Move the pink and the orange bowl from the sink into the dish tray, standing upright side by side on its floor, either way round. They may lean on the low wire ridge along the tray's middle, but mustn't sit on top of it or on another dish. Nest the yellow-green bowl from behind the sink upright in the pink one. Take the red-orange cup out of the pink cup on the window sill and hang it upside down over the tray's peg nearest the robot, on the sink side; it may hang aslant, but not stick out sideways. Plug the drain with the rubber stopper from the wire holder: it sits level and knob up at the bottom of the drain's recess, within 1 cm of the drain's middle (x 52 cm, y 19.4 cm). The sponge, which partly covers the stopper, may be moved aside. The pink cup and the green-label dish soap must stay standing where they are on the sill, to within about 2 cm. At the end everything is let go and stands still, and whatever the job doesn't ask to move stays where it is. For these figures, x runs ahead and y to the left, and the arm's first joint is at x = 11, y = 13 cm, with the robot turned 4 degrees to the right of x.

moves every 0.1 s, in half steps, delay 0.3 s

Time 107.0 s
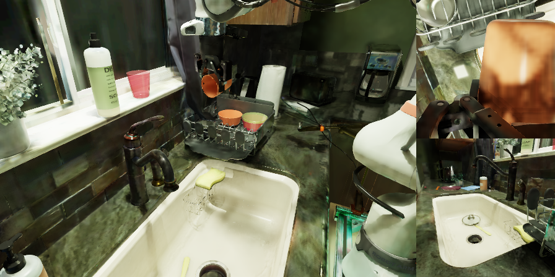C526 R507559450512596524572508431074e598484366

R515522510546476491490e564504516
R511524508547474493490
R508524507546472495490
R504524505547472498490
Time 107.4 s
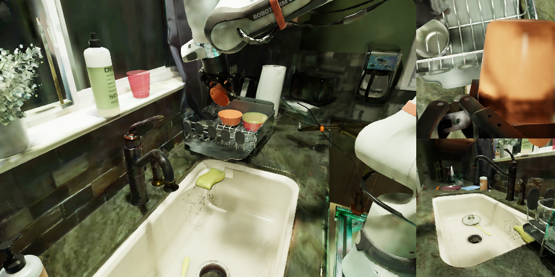C526 R515567452526586545579507440074e600484365

R501524503547470498490
R499524502547470498490
R498524499547468498490
R496522498546468500490e528502506
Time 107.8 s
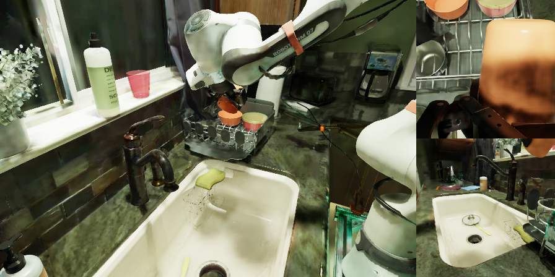C526 R521574454530572562586508449074e603484365

R492520498543470501490e520502504
R481510497532474504490
R477502497528478506490
R475494500526480507490
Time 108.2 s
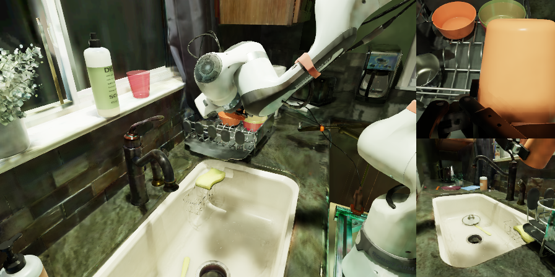C526 R527581455529554579592508461074e604484364

R474492502526482507490
R472492501523482508490
R469490499520484509490
R467488498520484509490
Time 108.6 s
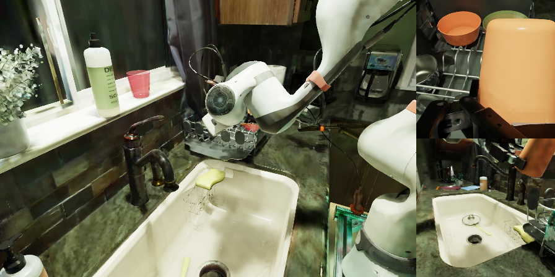C526 R530585455525543587595507469074e602484364

R466488500520484509490
R466488500520484509490
R462486498515486510490
R459482496511486513490
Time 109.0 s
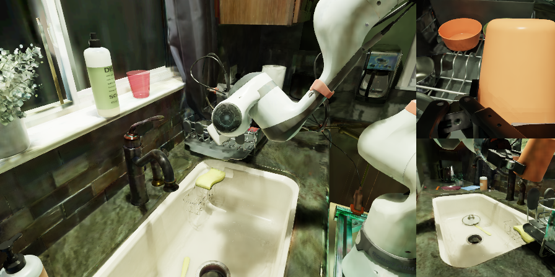C526 R532587455524536590596506473074e600483363

R456478497508488514490
R454476496508488515490
R454476496508488515490
R454476496508488515490
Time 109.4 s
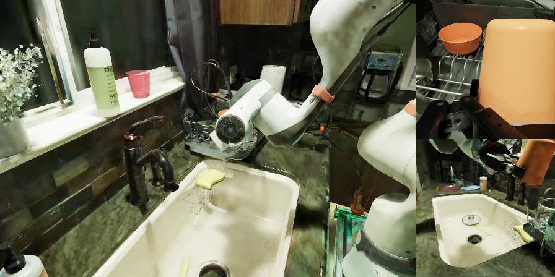C526 R533588455523533591596504474074e598483362

R460480494504490514490
R472486494501494510490
R481490497499496506490
R489496499
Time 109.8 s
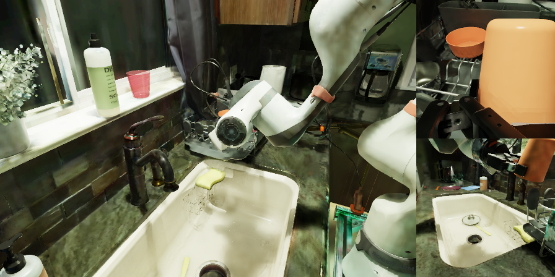C526 R530586455519531593597509477074e598483362

R496498500
hold
hold
R500504500
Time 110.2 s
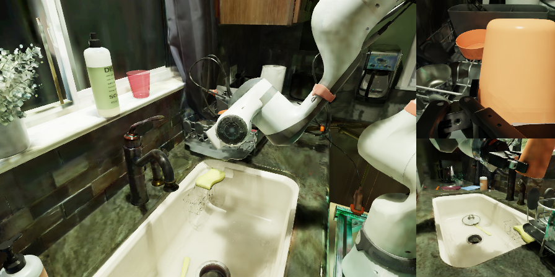C526 R527585455517531594597512479074e599483362

R500504500
hold
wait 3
R503506504507498495490
R503510504514498492490
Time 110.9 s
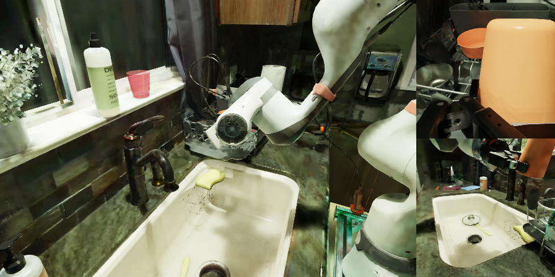C526 R527585454516532593597513479074e599483363

R506520506526494487490
R509526505536494483490
R509538505538494484490
R507546504539496487490
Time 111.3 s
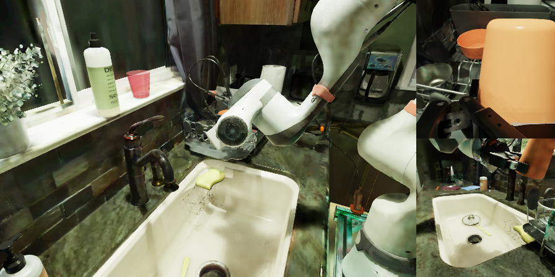C526 R527587455515527595598508482074e593484360

R503550504530496491490
R498552504522498496490
R493552505516498500490
R492556507510500503490
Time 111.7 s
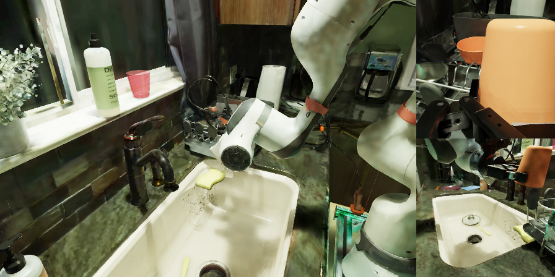C526 R530594455515514598599503485074e578486355

R494542506507500504490e416540461
R499542506504502505490e423540465
R503540506504504505490
R504538505503504506490
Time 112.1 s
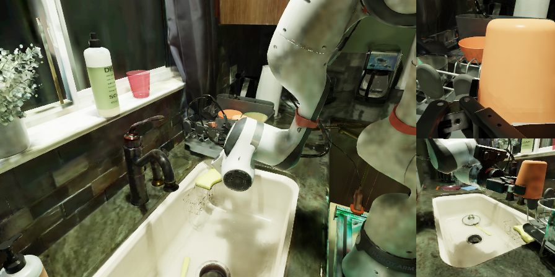C526 R528600456512510599599502487074e565491349

R505530503503506506490
R504526502503504506490
R504526500503504506490
R505526498502504505490
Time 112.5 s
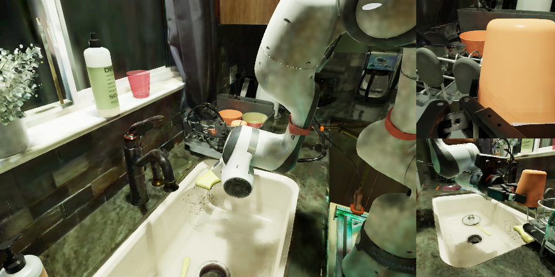C526 R528605456512509599599502488074e559494347

R505528498502504505490
R505530498502506505490
R504530497502506505490
R504526497501504507490
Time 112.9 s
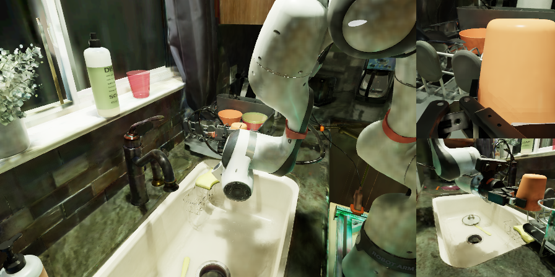C526 R529607457512508599599502488074e555497345

R503524495499504506490
R503522495499504506490
R503520495499504506490
R504518493498504508490
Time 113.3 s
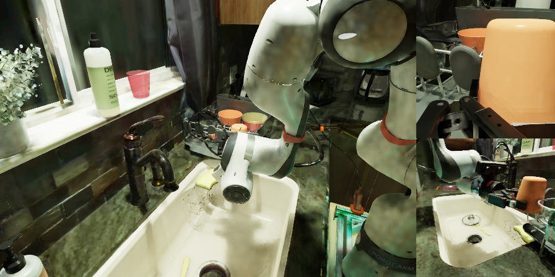C526 R529608457513507599599502487074e552499344

R504516493497504505490
R504512493
R501508494
R501506494
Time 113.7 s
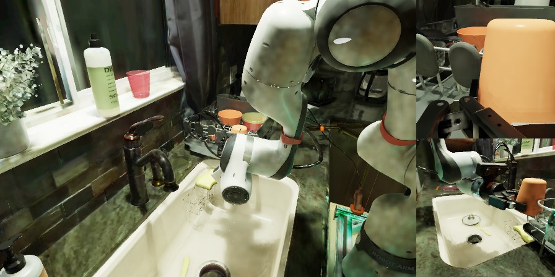C526 R529609457514508599599504486074e551499344

R501504494
R501504494
R501504494
R501502494500498500515
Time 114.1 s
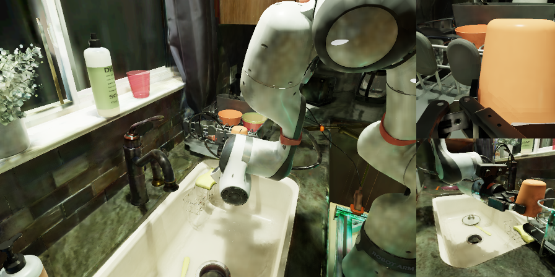C526 R529610457515508599599504485074e551500345

R501502494500498500515
R501500494500498500515
R504496497500500500507
R506490485
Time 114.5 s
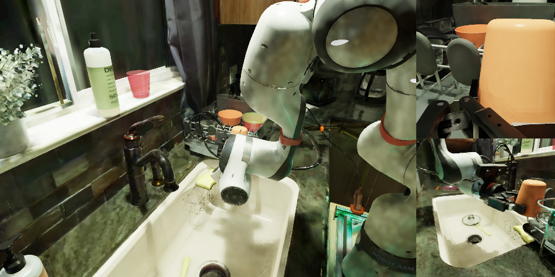C526 R528611456514509599599505486085e551500344

R506488469
R499482443
R496474423
R496444411
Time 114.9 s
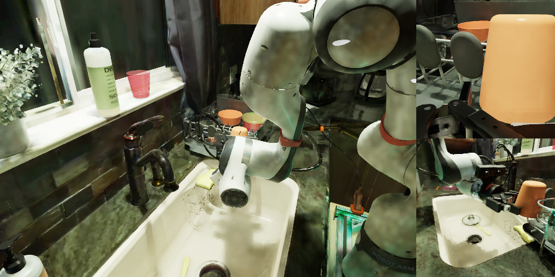C526 R528612455514510599599505486089e551500343

R498418410e605432495
R504396418e636418521
R510384428
R517398443494504494500
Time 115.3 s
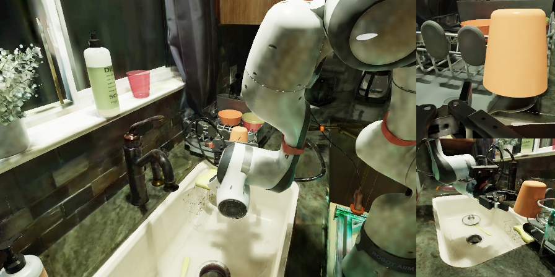C526 R525609443513508599599507487089e556497341

R524416456491504495500
R528448474491504495500
R528470486491504495500
R525484495494504494500
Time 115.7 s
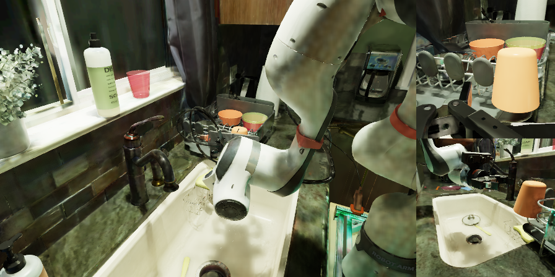C526 R522594433512506599599508487089e570488343

R521488500498502492500
R517488502500502491500
R516488504500502491500
R512490502
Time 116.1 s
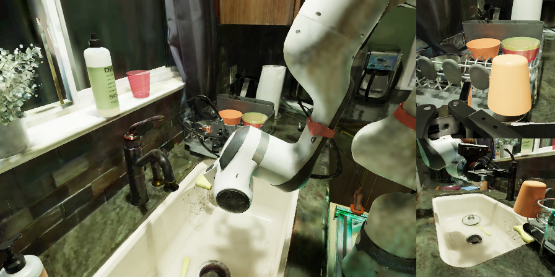C526 R524592432513509599599508486089e578485348

R508494502
R504496500
hold
hold
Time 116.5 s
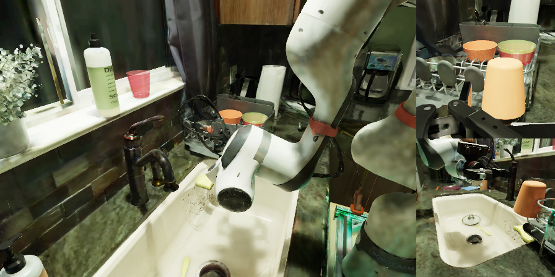C526 R526591432515508599599504485089e579485349

R496500503
R496500503
R496500503
R496500503
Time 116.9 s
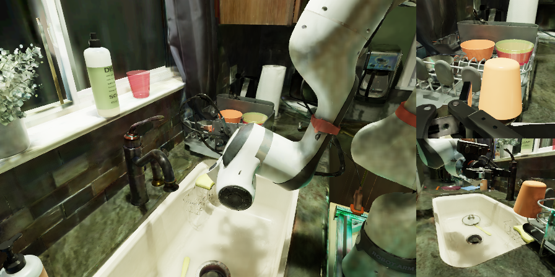C526 R526591432515509598599504485089e581485350

R496500503
R496500503
R496500503
hold
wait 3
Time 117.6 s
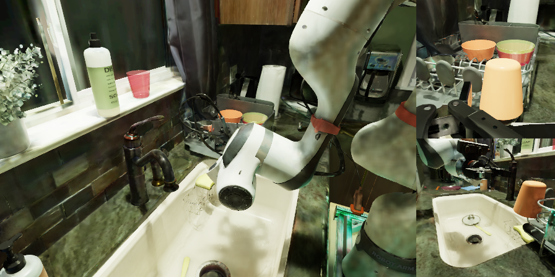C526 R526591432514509599599504485089e580485350

hold
hold
hold
hold
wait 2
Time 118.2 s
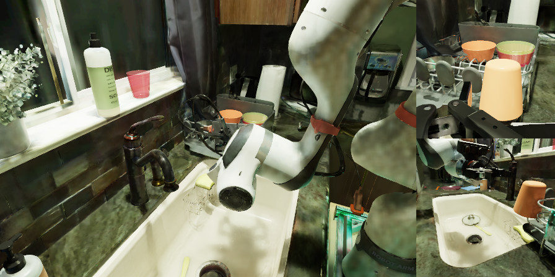C526 R526591432514508599599503485089e580485350

hold
hold
hold
hold
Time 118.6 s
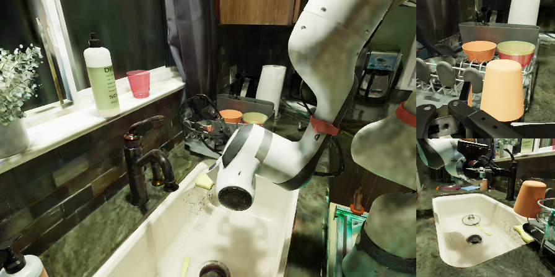C526 R526590432514508599599504485089e580485350

done
